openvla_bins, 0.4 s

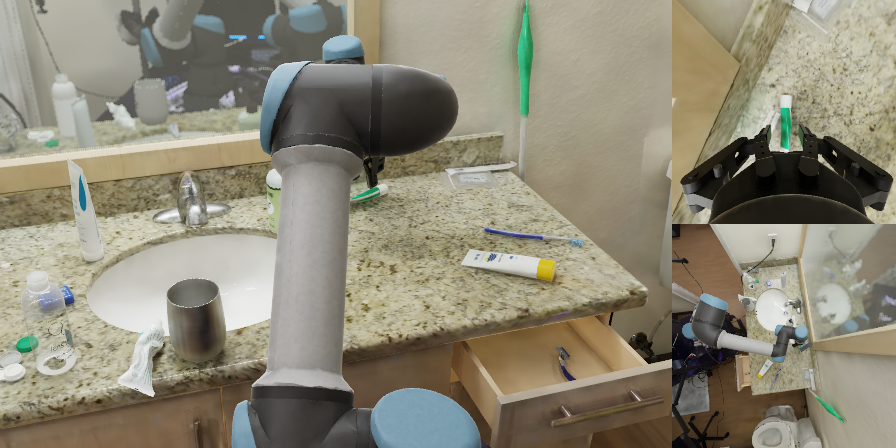R 56 -100 1549, 15 79 60, 67 36 -65, 44. Camera 733, 0 -87 -49

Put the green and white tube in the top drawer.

132 148 143 128 128 128 119
